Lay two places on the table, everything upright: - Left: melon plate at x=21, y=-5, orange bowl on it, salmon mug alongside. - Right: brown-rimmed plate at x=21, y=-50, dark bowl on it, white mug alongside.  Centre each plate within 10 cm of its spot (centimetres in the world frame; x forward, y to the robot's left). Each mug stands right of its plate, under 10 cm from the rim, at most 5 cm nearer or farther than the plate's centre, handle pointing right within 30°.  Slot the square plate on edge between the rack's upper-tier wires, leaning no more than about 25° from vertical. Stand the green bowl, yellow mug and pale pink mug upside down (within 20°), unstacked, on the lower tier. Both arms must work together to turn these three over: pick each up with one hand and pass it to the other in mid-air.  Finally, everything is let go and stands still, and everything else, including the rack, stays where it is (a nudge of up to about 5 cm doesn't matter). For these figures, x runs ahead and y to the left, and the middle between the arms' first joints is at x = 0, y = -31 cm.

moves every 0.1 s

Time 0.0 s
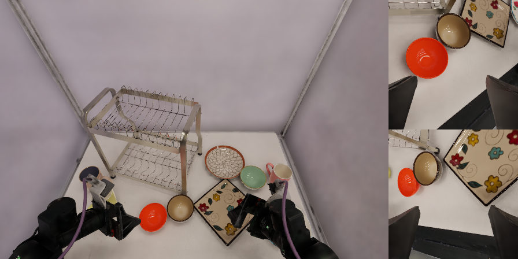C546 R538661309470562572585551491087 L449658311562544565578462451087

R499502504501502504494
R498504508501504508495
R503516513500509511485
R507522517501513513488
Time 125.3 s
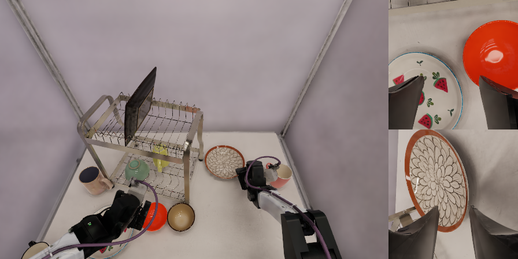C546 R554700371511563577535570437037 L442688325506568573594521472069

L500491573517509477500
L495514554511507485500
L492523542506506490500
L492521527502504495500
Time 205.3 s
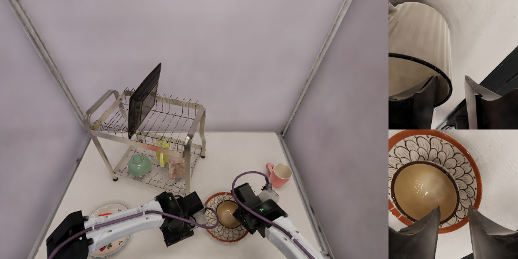C546 R547692317520589541570516431033 L478702303507600500539497408032

L506450508504501497500
R503502494498502499500 L512442519510501489500
R507504487495503498500 L510440525515502484500
R501502479490504497500 L484435525519501482500
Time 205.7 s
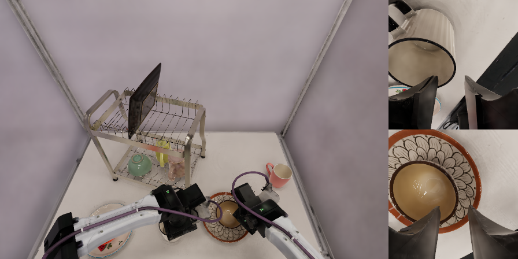C546 R547693316521590539570514430033 L481690306514599505537499407032

R494500473487504497500 L461426525522500479500
R476492472485502497500 L446422524523499476500
R461483476485500498500 L441426522524500475500
R445477482486499500500 L445432522524502475500
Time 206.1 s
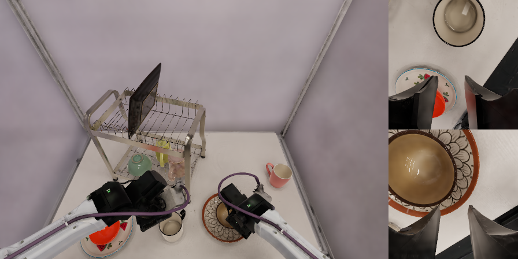C546 R538690310523593529572504431033 L465668311535590525541510409032

R436475484486500502500 L450437522523503475500
R427479488487500505505 L451442523523501478500
R421483490488499507505 L452445524523498481500
R419494493489499508500 L460457520520497487500
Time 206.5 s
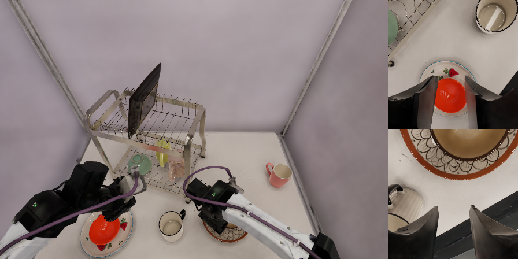C546 R514683311517596524576503435038 L446652318548575546550520416032

R418502496490498508500 L468467517516496492500
R431511496490498506500 L486478511511500495500
R443516496490498504500 L497484508508502497500
R461515495492499502500 L503485505507503497500
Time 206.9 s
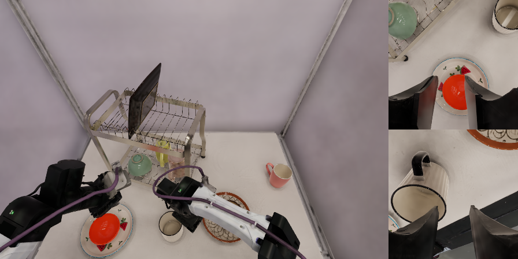C546 R492687312512598518579502439038 L439649320548571552553524419032

R472511495493500501500 L503486505507502497500
R483505494495501501500 L503486505507501496500
R491501494496501501500 L503486505506501496500
R496499493496501501500 L502487504506500496500
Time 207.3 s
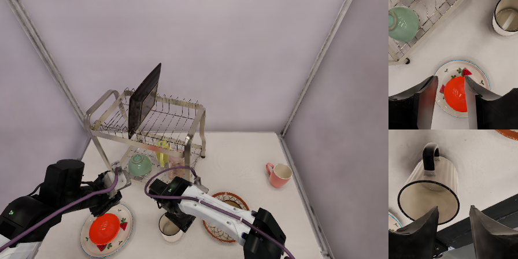C546 R488690312512598516579501439038 L440648321550569553552525418032

R497499493496501501500 L501489503505500497500
R497499493496501501500 L500491502504500498500
R498499493497501501500 L500495501
R499499494497500500500 L500498501
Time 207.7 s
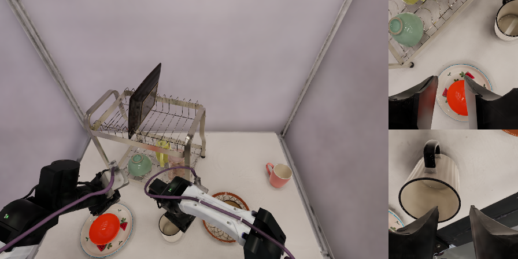C546 R487689312511598515579501439038 L440646321551566555553527419032

R500500494
R501500496
R501501497
R501501499
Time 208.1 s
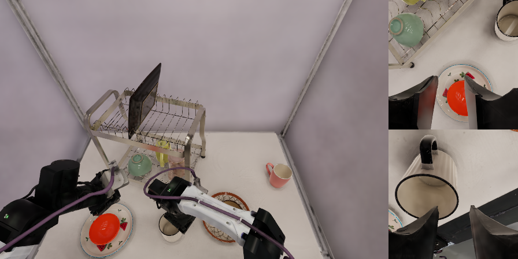C546 R487689310511599513579499439038 L440646321551565555553527419032

hold
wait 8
R500504498500503500500
R499508495500506501500
R498516493500509501500
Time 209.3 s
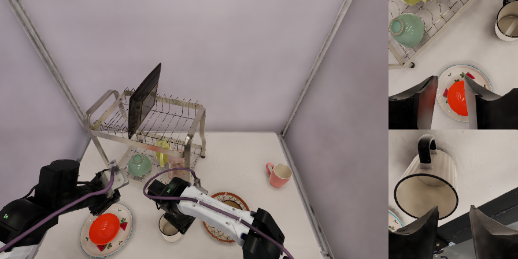C546 R486689310511599513578499438038 L440645321552565556553527419032

R498522491500510500500
R499520493500508500500
R499518497501506501500
R499517500501504502500
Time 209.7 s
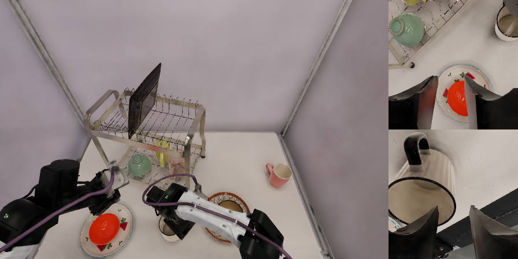C546 R486694307513598512573499432038 L440645321552565556553527419032

R501518500500503501500
R501515500
R500514500
R501515500
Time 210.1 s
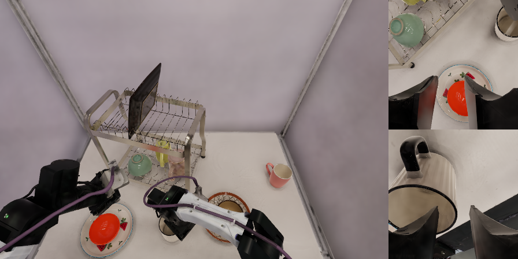C546 R486697308512598512573500431038 L440645321552565556553527419032

R502517499
R502517499
R502514499500501500484
R502511499500501500484
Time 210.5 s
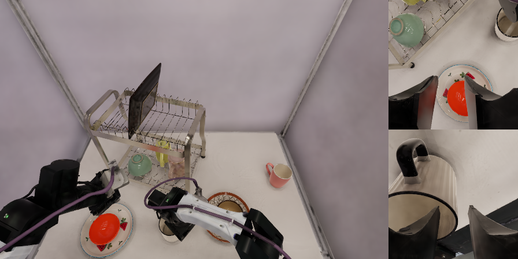C546 R485699308512598513572500431029 L440645321552565556553527419032

R502509498499501500488
R503508498
R503508498
R503507498
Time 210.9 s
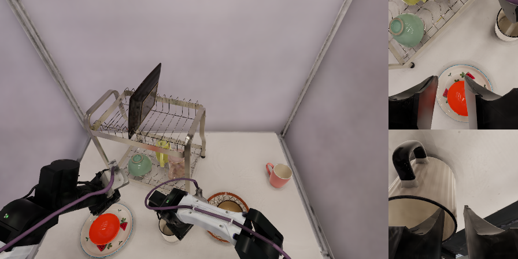C546 R486701307512598512572500431022 L440645321551565556553527419032

R501504499
R500502500500500500490
R500500500500500500490
R501500500500500500492
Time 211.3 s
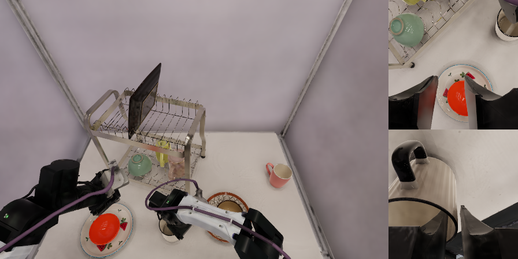C546 R486702307512599512572500431013 L440645321551565556553527419032

R502500499
R502500499
R502500499
R502500499500500499488
R502500499500500499488
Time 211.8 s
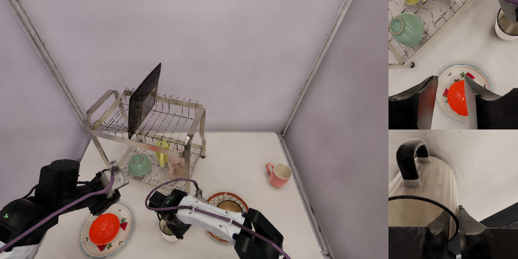C546 R486702307511599512572500431007 L440645321551565556553527419032

R502500499500500499493
R502500499500500499494
R502500499500500499494
R502500500500500499494
R502499500
R502500499
R502500499
R502500500
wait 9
R510487497499500496494
R518476495498500492494
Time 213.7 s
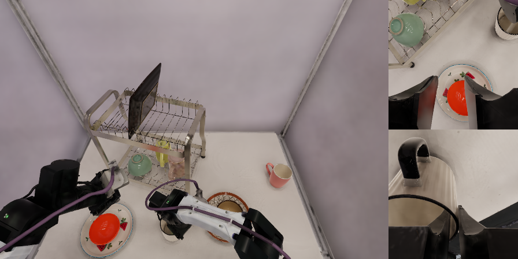C546 R487701307514598511572498430007 L440645321551565555553527419032

R522462503504503494494
R517450516513505500494
R529443522521508504494
R544434523526511507494
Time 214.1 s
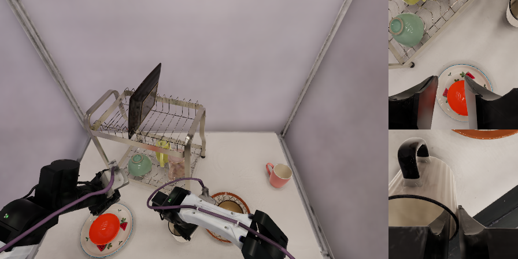C546 R496694306523596514570494428007 L440645321551565555553527419032

R560430522528514508494
R572434520528516505494
R568441520527516506494
R561446521526514507494
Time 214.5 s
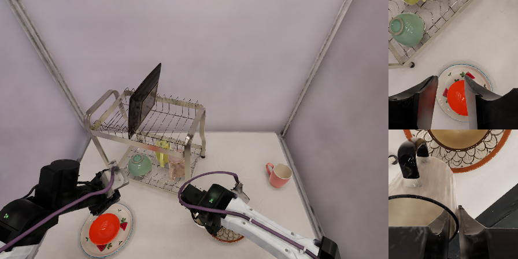C546 R515677308522593529560511421007 L440645321551565555553527419032

R554451522524513512494
R550454523521511515494
R555466523516512515494
R558476523511512515494
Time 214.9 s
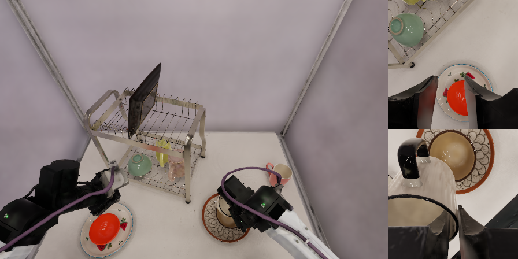C546 R539666311520590538541528413007 L440645321551565555553527419032

R563498522503514512494
R564512524498514510494
R563528525491513508494
R562537526488512508494
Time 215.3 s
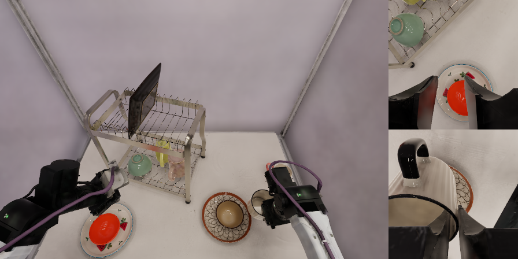C546 R564673311524596516512514402007 L440645321551565555553527419032

R555538536493509507494
R551535545500508505494
R534532542506503503494
R522532534508500502494
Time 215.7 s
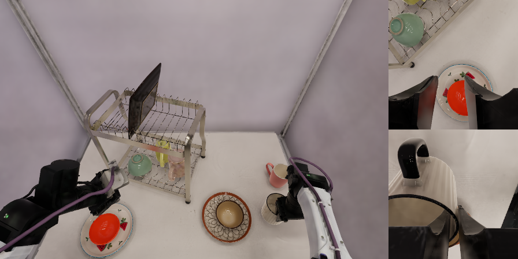C546 R579687314519598496498496400007 L440645321551565555553527419032

R509529524509497501494
R504524519509498501494
R504517522511498500494
R505513526512498500494
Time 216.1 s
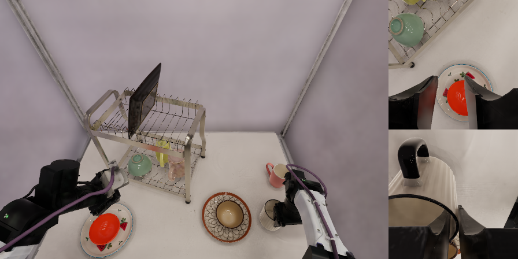C546 R579696312517598492500492400007 L440645321551565555553527419032

R505512528512499499494
R505512528512499499494
R503513521510499500494
R501513515507499501494
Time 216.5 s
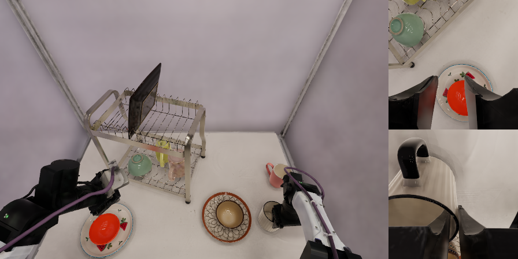C546 R579701313518598493500492400007 L440645321551565555553527419032

R501509515508499501494
R501508516507499501494
R501508516507499501494
R501508516507499501494
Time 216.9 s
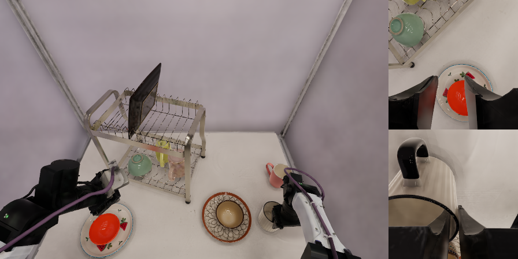C546 R579701313518598493500493400007 L440645321551565555553527419032

R502508516507499501494
R501508516506499501494
R501508516506499501494
R502508516506499501494
R502508516506499501494
R502508516506499501494
R502507516506499501494
R501508516506499501494
R502508517506499501494
R501505510504500501527
R501502503501500500527
R497500493496500502524
R495496486494500503500
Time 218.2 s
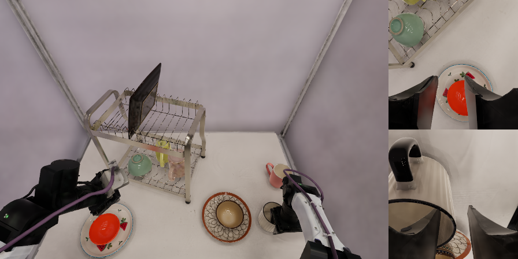C546 R578702310516598489500489401033 L440645321551565555553527419032

R495485487494500503500
R496474491496500502500
R502462503501501499500
R508452516506502495500
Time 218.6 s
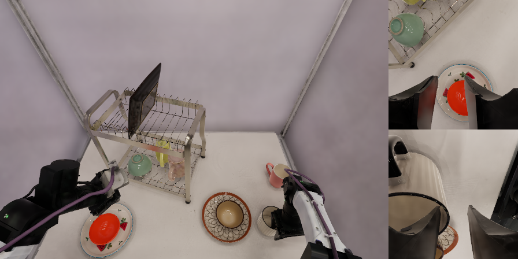C546 R577696305514597481500481402033 L440645321551565555553527419032

R517452533510506490500
R524455543511511486500
R530466560509515483500
R533476573506518482500
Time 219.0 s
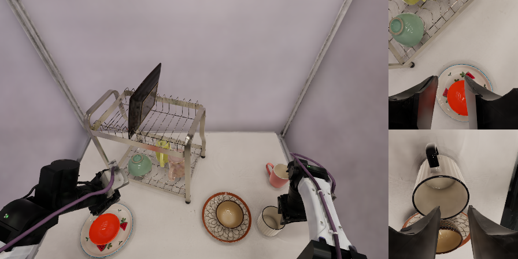C546 R581685314521597485491487401033 L440645321551565555553527419032

R536487584506518482505
R540493590507519482505
R542501584508517484500
R542506579508515486500
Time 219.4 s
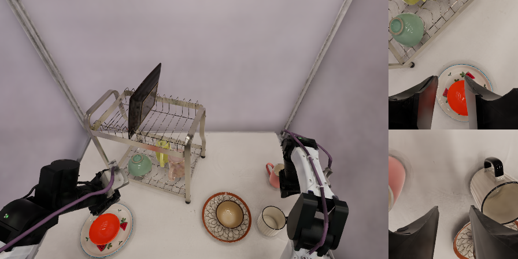C546 R591684339532593481474489404037 L440645321551565555553527419032

R534507562508511489500
R528505550508508492500
R519498532508505494500
R514493520508503495500
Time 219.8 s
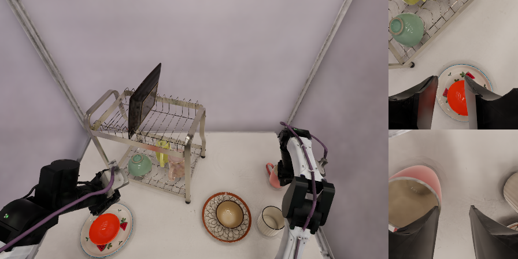C546 R597689354536591480467492406037 L440645321551565555553527419032

R511492513507502496500
R510491511507502496500
R510491511507502496500
R510492512507502496500
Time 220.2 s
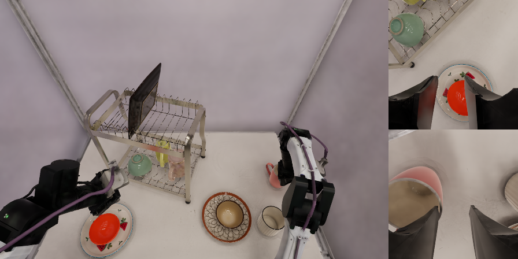C546 R597689354536591480466493406037 L440645321551565555553527419032

R510492512506502496500
R508493511506501497500
R505495509505500498500
R502499505
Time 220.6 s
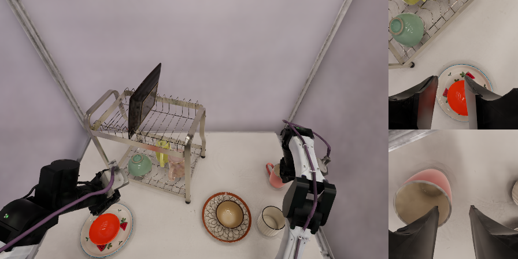C546 R599687357539591484464498407037 L440645321551565555553527419032

R500500503
hold
hold
hold
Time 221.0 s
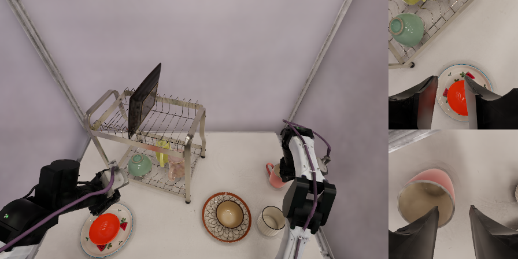C546 R600687357539591485464499407037 L440645321551565555553527419032

R499500499
R499500499
R499500499
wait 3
R498510500
R497517501
R497519500
R497519501
R498517502
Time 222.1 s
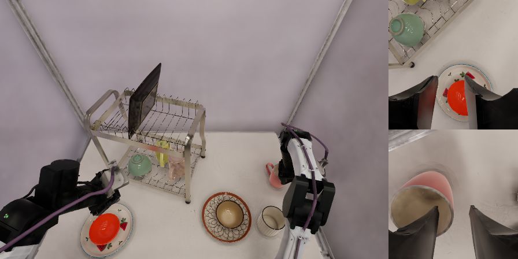C546 R600692357539591483464498407037 L440645321551565555553527419032

R498516502
R498514502
R497511502
R497510502
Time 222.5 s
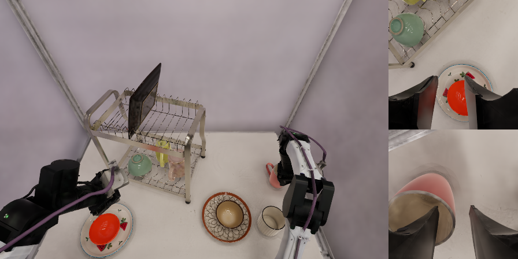C546 R600696357539591484464499407037 L440645321551565555553527419032

R497512500
R498512500
R498510500
R497507500500500500485
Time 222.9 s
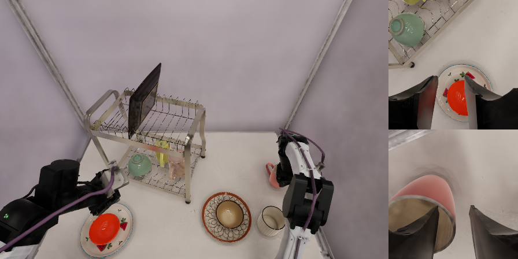C546 R600698357539591484464499407036 L440645321551565555553527419032

R497505500499500500485
R497504499499500501488
R498504498
R497504498
R497504498
R497504498499500501490
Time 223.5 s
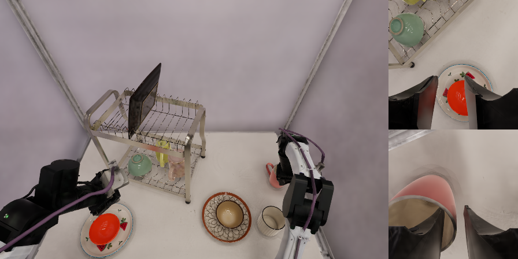C546 R600699357539591484464499407021 L440645321551565555553527419032

R498504498499500501490
R499503499499500500492
R499502499
R499502499
R499502499
